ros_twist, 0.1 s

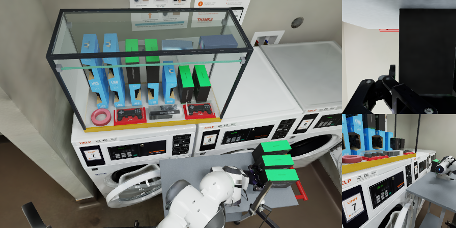R 371 -650 -120, -3 -98 -20, 100 -3 -1, 74. Camera 4 -12 1028, 58 -8 -81, -5 -100 7

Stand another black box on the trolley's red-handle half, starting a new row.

twist: {linear: {x: -0.005, y: 0.023, z: 0.007}, angular: {x: 0.00, y: 0.00, z: 0.00}}
gripper: {position: 0.074}
